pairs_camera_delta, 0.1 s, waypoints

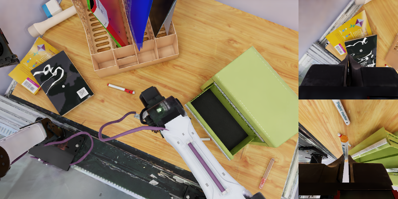R 123 112 646, 28 24 93, 43 -90 10, 12. L -439 -132 625, -16 -24 96, 93 -36 7, 0. Camera 749, 0 -16 -99

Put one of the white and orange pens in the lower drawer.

R: position x=+77 y=-91 z=-5 rotation rx=+8.8 ry=+1.4 rz=+25.2 grip=-12 | L: position x=+0 y=+0 z=+0 rotation rx=-0.1 ry=+0.0 rz=-0.3
